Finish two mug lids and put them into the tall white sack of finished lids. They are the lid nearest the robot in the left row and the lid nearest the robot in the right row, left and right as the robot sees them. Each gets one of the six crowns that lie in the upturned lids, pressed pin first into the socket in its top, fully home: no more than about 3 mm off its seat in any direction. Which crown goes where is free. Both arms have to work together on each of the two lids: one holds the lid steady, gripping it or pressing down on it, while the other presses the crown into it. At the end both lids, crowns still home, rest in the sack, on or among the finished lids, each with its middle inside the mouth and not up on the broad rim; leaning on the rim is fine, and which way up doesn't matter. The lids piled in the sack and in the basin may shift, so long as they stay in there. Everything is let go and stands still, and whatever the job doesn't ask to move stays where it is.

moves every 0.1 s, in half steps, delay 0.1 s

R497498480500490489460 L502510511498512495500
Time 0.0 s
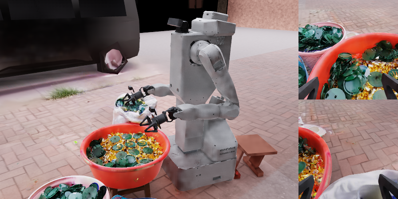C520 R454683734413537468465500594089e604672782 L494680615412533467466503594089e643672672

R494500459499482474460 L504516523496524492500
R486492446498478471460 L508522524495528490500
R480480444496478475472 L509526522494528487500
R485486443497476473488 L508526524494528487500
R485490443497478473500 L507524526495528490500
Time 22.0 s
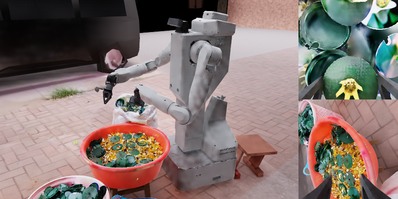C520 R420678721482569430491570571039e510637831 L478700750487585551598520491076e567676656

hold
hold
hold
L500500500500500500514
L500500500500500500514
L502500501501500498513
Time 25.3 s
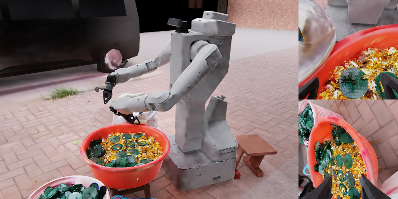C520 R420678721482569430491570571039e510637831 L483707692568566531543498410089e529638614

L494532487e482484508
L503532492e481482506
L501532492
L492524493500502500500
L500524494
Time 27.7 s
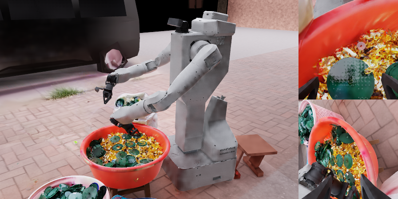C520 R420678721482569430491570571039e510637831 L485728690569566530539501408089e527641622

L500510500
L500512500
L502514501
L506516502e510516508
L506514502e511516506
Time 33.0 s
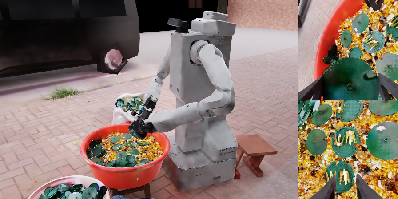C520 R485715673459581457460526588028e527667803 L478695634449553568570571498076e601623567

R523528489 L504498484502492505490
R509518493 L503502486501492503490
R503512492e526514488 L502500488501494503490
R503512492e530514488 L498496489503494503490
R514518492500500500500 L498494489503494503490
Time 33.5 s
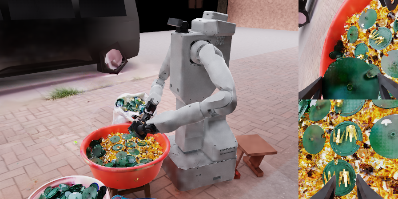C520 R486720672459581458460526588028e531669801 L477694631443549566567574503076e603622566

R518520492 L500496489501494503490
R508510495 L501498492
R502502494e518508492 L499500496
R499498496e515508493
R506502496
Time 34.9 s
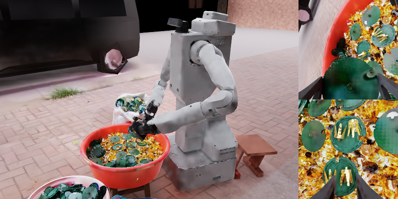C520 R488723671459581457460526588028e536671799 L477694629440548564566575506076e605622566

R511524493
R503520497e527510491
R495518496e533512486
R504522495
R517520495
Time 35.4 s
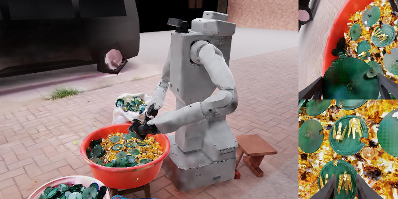C520 R488728669457579456457524587028e539673797 L477694629440548564566575506076e605622566

R505512498
R496510499e524508492
R497514497e529510489
R508518496
R515518495
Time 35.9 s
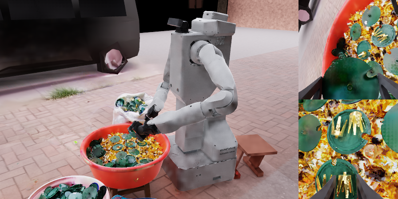C520 R489731668457579456457524587028e543675795 L477694629440548564566575506076e605622566

R504508499
R496500501e511502498
R495498502e511502498
hold
R504502499
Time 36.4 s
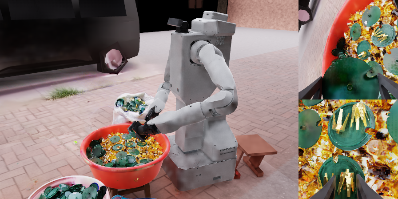C520 R490733668458579456457525587028e545675794 L477694629440548564566575506076e605622566

hold
hold
hold
R497500501500502500487
R500500500500500500487
R501500498500500500493
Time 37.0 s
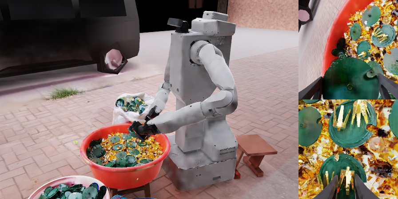C520 R490733668458580456457525587023e546675795 L477694629440548564566575506076e605622566

R498500499500500500493
R500500500500500500493
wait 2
R497472509493502495490
R495444519487504489490
R493430525484504486490
R487434529484504486490e527494531 L494498511502492505490
R487436525484504486490e532496524 L487496523505484510490
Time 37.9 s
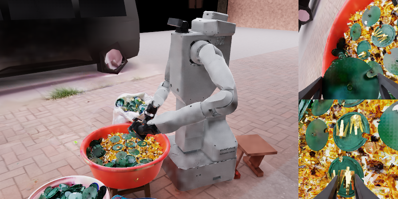C520 R488723671463579451462536585022e547674799 L477694629439547563565575507076e605622566

R497444520485504484490 L492500529505484510490
R500442511482502480490 L490504533507484511490
R478434513479504482490 L487502536506482513490
R470446517485504488490e508498507 L490504533505486510490
R477450511484504486490e509502499 L490500535507486511490
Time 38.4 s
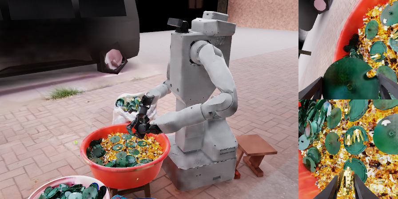C520 R483708675472575440473554580022e550673803 L473693634424537554554581521076e606626568

R480446503480506480490 L482498532506480513490
R488456498485502484490 L489500530505486508490
R475450499484504486490 L490502539507488509490
R469442497477506481490 L483498536507480515490
R474454497483504488490 L488500527505486510490
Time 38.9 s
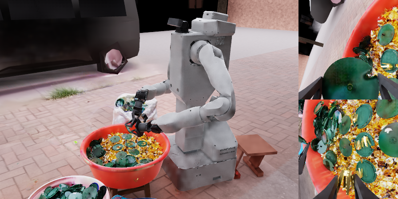C520 R478696677481569430486569571022e550673803 L468691640413525542540585533076e605633573

R474458495483504488490 L491504542507488509490
R477452487478504479490e471496498 L482498538508480514490
R473460475474508478490e475500487 L479498541507474515490
R478474462475508480490 L480502554509476516490e493572561
R493500461486504486490 L486504544509484512490e498558552
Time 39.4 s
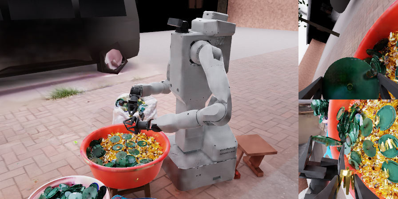C520 R472684673487556418501583556022e547674800 L464690648404511526522588543076e603644580

R510508455493500491490 L495510530507490505490
R512506462 L498510516503494503490
R503502474496502499490e489502490 L493502502501492504490
R497500480e484498496 L492498504501494504490
R499502485 L495498509
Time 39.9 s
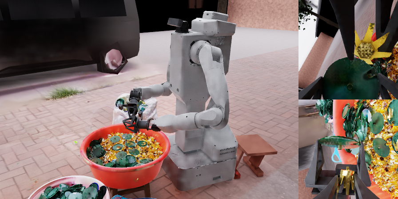C520 R473686665489552415508586551022e547676794 L463691653402505518514586548076e603652588

R497504490 L497502509501498503490
R498502487498500499490 L496504505499496502490
R499502485 L498504506499496502490
R504502484 L497500508501496503490
R502498490e489498502 L499502504
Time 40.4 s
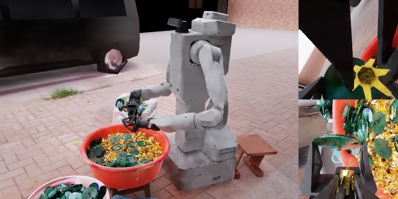C520 R474688661490551415508586551022e546676792 L461690655401502515509586550076e602654590

R499498497e487496506 L497504501
R496496501
R494498504
R495498502
R495498502
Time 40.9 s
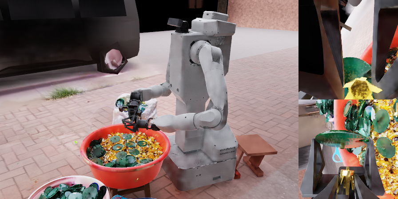C520 R475688660490551414508586550022e545676792 L461690655401502514509586550076e601655591

hold
hold
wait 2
R500500494499500502490
R500498487498500506490
R502496484497500508490
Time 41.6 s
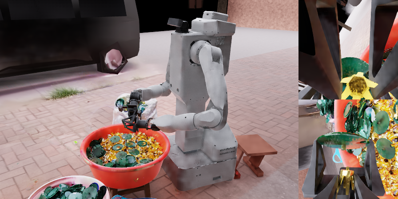C520 R474687660489550414507586550022e544676792 L461690655401502514509586550076e601655591

R504498482497500508490
R500500487
R499500491
R498500495
R499498496
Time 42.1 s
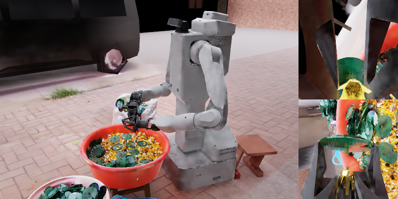C520 R473688658487549414504587549022e544676791 L461690655401502514509586550076e601655591

R501498496
R502498494
R504498495
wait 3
R502500494
R503500491
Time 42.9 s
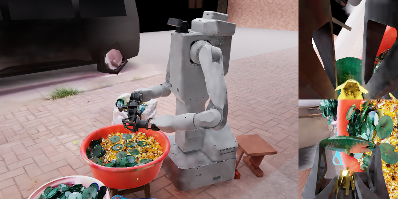C520 R473687657487549414504587549022e544676790 L461690655401502514509586550076e601655591

R496504488499504502490
R487506489501510504504
R483510489502512507490
R483508489500512506493
R478510490499508504493
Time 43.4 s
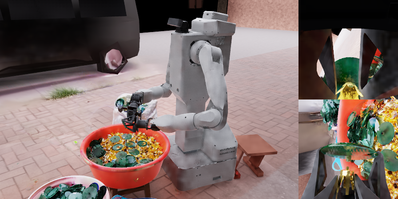C520 R471688655479548415503587549022e545677788 L461690655401501513508586550076e601655591

R476510489500504500493
R475514493 L502498505
R476508496 L503494510
R478506501 L503492514
R482508504 L506494517
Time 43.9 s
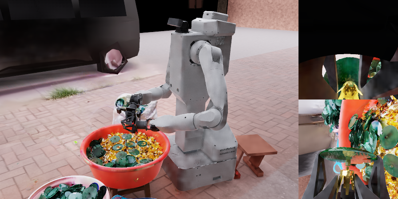C520 R469689651479547414503588548022e544678785 L460691652401503511508587549076e601655591

R483506506 L508494520
R483506506 L508494520
R488504510 L508494520
R493502512 L508494520
R497502514 L508494520
R500502511 L506496517
R501502509 L503498514
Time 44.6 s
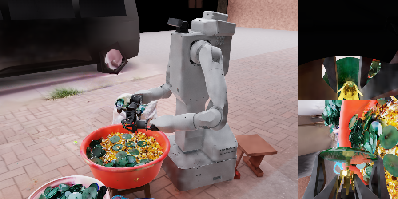C520 R469689652478547415503588548022e545678785 L460690653401502511507587549076e601655591

R504502508 L502498511
R502502507 L502500507
R498504506 L501500504
R497504503
R497504503
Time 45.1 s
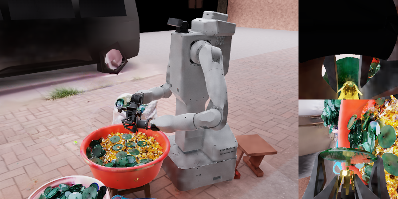C520 R469689653477548415503587548022e545678786 L461690654401502513508586550076e601655591

R496504505
R496504505
R496504505
R497504503
R497504503
R497504503
R497504503
R497504503
R497504503
R507500509501494496490
R518494515500488494490
R523490513498484493504
R520498509500488494500 L496502492
R517494511501494496490 L494500487
R515488516 L497502486
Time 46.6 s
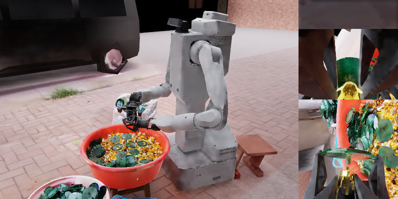C520 R471689656485549414504587549022e544677789 L462691657401502515509586551076e602655592

R510490508498498499504 L497504486
R503500499 L500508489
R499504497500498500490 L500506489
L500504494
R502502501500500500504
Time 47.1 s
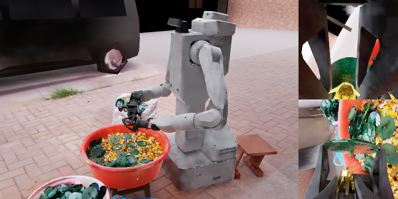C520 R473686657486548414504587548022e544676790 L461690656401501514508586550076e601655592

hold
R502502501500498500490
R500506500501502503490
R497512497501508504504
R483516489501510504500
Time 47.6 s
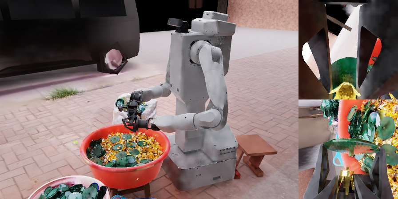C520 R472687657485549414502587549022e544676790 L461690656401502514508586550076e601655592

R471514485499510502490
R469514486501508503490
R472510490501508504504 L499496502
R473508492501508504500 L501494504
R477508500501506503490 L503496510
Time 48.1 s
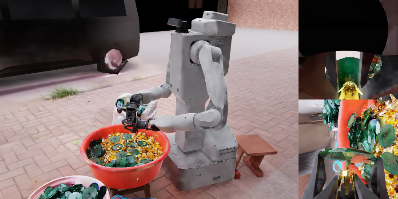C520 R469690653480547414503588547022e545677787 L460691654401503512508586550076e601655592

R479508505504506501490 L503494510
R480508508504506501504 L504494512
R482508508504506501500 L504494512
R485506512504506501500 L504494512
R491504514504506501490 L502496511
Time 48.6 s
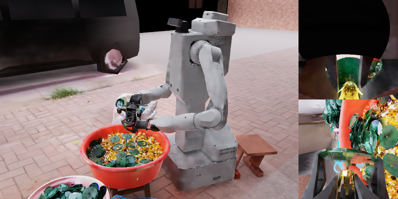C520 R469689652479546414502588547022e545678786 L460691653401503512508587549076e601655591

R497502514504506501490 L502496511
R500502513504504501504 L503498510
R500500511 L502500507
R503500510 L501502504
R500500506500502500490
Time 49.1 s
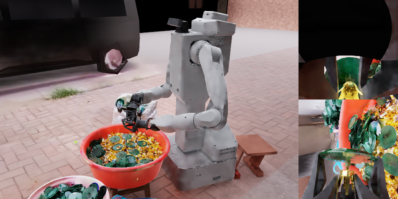C520 R469688654477547415502588548022e545677786 L461690654401501513508586550076e601655591

R499502504
R499504502500502500504 L499504497
R499504502 L499504496
R497502503 L499502496
L499502496
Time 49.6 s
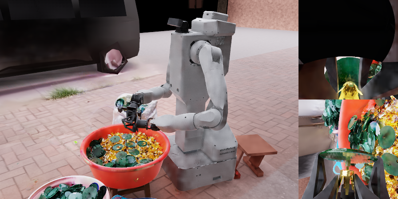C520 R469688654477547415503588548022e546677787 L461690655401501513508586550076e601655591

R500502500500500500490 L499502496
R499502502 L499502496
R497500501500500500504
hold
hold
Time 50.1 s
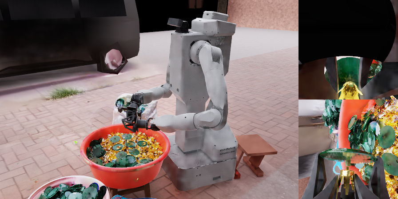C520 R470688654477547415503588548022e546677787 L461690655401501513508586550076e601655591

R509498505
R516494508
R511496506
R503502503 L498498495
R484506492502500501490 L498496495
R473508488502500501504 L498498495
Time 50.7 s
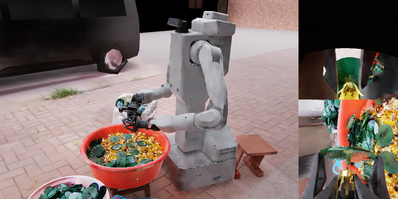C520 R471689655477547415503588548022e547677788 L461691656401502514509586550076e601655591

R467508486 L497498497
R465508491 L499496502
R468510499 L504494508
R473508503 L506494513
R481506506 L507496515
